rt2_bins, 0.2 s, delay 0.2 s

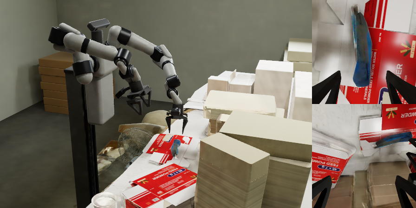R 354 -263 274, 29 9 -95, 3 99 10, 85. L 451 -81 100, 8 -42 -90, -98 -19 0, 62. Camera 926 -1647 841, -33 88 -34, 94 35 0

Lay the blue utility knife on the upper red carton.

1 128 128 128 128 128 128 10 128 128 128 128 128 128 78
